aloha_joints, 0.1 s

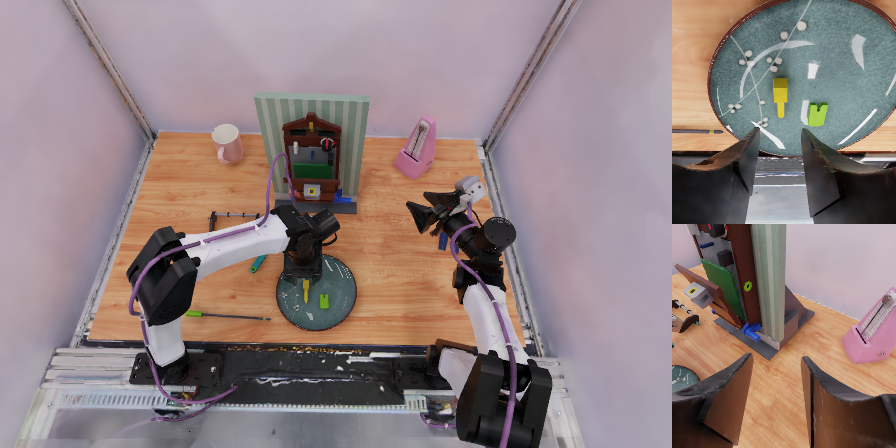R joints -12 60 28 37 -49 4, 335 -248 255, 80 60 4, 60 -80 0, 44. L joints -52 109 83 -58 -5 -54, 207 15 77, 12 -2 -99, 3 -100 3, 39. Camera -120 -49 917, 50 -1 -86, 1 -100 2
[-0.909, 1.910, 1.455, -1.009, -0.089, -0.940, 0.45, -0.207, 1.049, 0.489, 0.653, -0.851, 0.072, 0.52]

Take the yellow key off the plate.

[-0.905, 1.920, 1.434, -0.977, -0.091, -0.942, 0.45, -0.207, 1.049, 0.489, 0.653, -0.851, 0.072, 0.53]
